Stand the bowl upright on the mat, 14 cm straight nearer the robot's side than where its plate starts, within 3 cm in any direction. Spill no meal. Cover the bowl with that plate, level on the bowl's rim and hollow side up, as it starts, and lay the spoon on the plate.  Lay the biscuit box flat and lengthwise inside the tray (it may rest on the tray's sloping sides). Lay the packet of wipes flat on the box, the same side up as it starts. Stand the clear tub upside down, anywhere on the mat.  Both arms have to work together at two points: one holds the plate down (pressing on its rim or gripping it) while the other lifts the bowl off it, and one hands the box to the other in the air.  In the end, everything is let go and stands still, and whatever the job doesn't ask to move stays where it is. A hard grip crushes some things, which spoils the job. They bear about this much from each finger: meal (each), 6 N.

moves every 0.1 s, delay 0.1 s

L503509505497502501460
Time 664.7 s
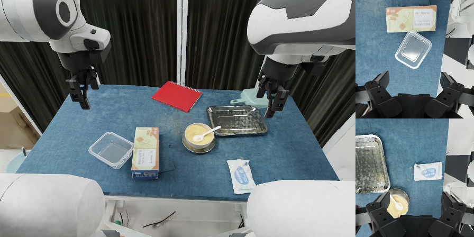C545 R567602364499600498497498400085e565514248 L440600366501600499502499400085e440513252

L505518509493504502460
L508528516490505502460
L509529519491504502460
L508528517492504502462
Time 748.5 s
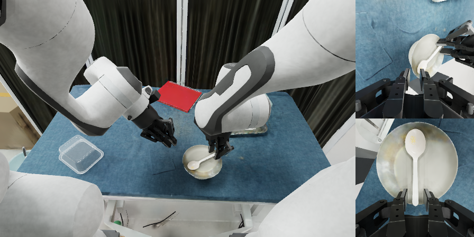C545 R538653359496599491453506588028e567506289 L499639358561578486577437487018e447506285

R501474500e523500475
R502474499e522501477
R501480499
R500484499
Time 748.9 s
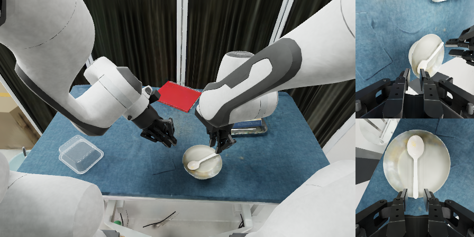C545 R537644359495599491453506588028e574507281 L499639358561578486577437487018e447506285

R501488500
R502490500
R502491500
R502491499
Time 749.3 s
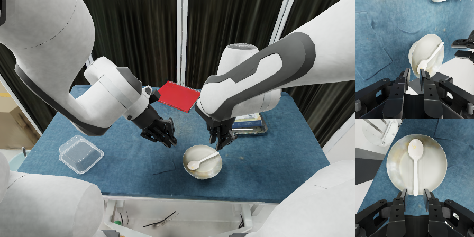C545 R537640359495599491453506588028e576507277 L499639358561578486577437487018e447506285

R502491499
R502491499
R502492500
R501495500
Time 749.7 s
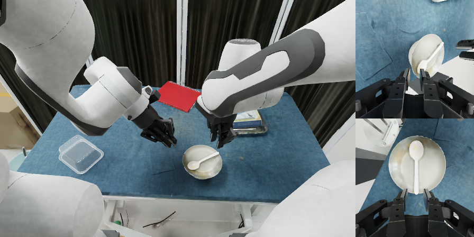C545 R537637359495599491453506588028e578507274 L499639358561578486577437487018e447506285

R501497500
hold
R502499500
R502499500
R502499500
hold
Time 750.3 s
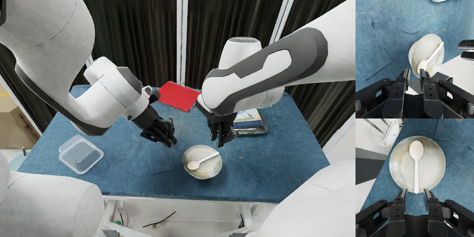C545 R538636359496599491453506588028e578507274 L499639358561578486577437487018e447506285

hold
hold
hold
hold
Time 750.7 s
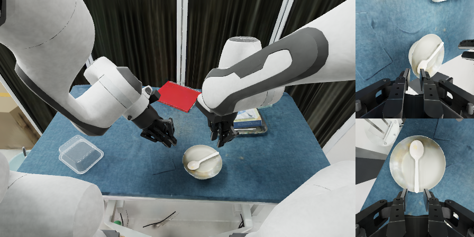C545 R538636359496600491453506588028e578507274 L499639358561578486577437487018e447506285

hold
hold
hold
hold
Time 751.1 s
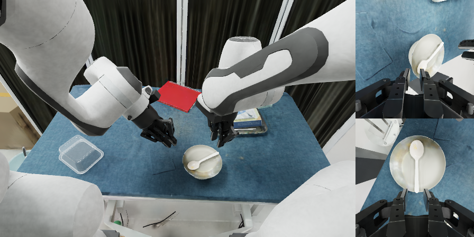C545 R538636359496600491453506588028e578507274 L499639358561578486577437487018e447506285

hold
hold
hold
hold
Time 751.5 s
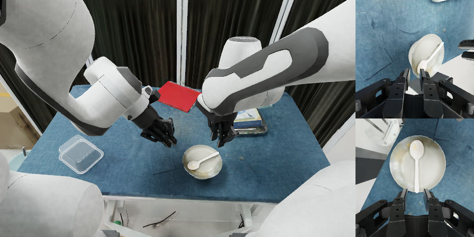C545 R538636359496600491453506588028e578507274 L499639358561578486577437487018e447506285

hold
hold
hold
hold
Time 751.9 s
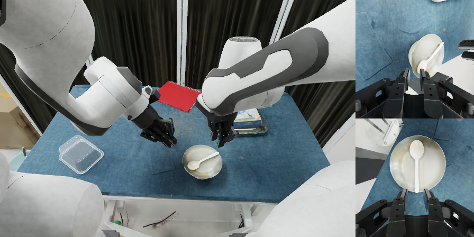C545 R538636359496600491453506588028e578507274 L499639358561578486577437487018e447506285

done
